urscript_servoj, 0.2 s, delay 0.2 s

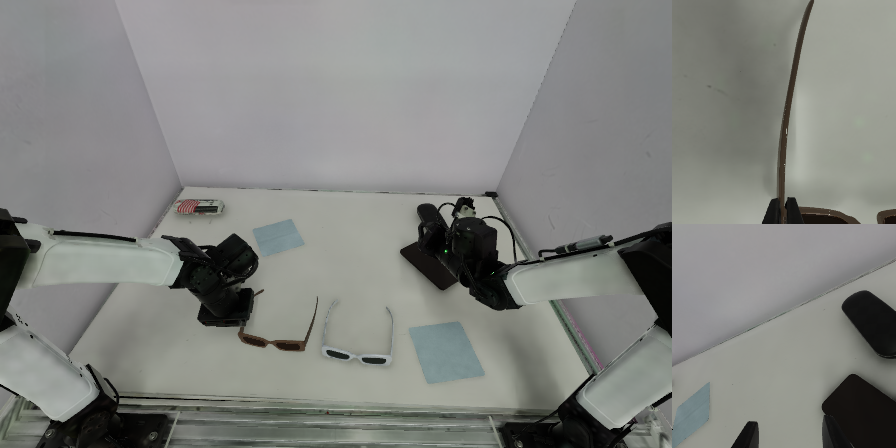R joints 34 91 36 38 21 39, 398 -210 165, 94 19 -27, 3 -85 -52, 35. L joints -41 88 46 -35 0 -41, 219 214 43, 17 -14 -98, -1 -99 14, 3. Camera -172 9 674, 75 0 -66, 2 -100 2
servoj([0.5876, 1.5921, 0.6304, 0.6623, 0.3671, 0.6740]) # right
rq_move(161) # right
servoj([-0.7094, 1.5352, 0.8038, -0.6148, 0.0016, -0.7219]) # left
rq_move(248) # left

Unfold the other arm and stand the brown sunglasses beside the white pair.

servoj([0.5876, 1.5935, 0.6304, 0.6627, 0.3671, 0.6748]) # right
rq_move(160) # right
servoj([-0.7099, 1.5170, 0.7984, -0.6185, 0.0014, -0.7274]) # left
rq_move(210) # left
